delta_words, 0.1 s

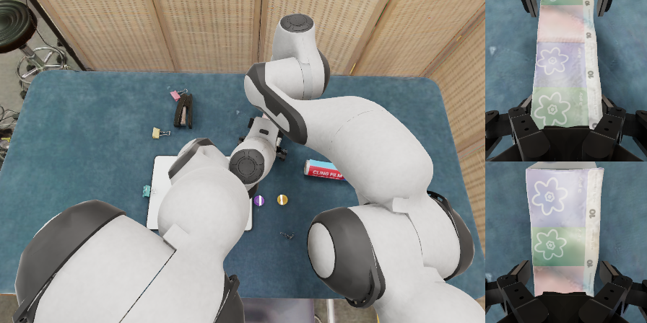R 113 795 486, 0 100 -1, 94 0 -34, 85. L 69 810 364, 18 84 51, 94 0 -34, 69. Camera 839, 0 93 36, 100 0 0

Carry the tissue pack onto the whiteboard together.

R down 8 away 1 tipaway 0 L right 0 tipaway 0 close 42
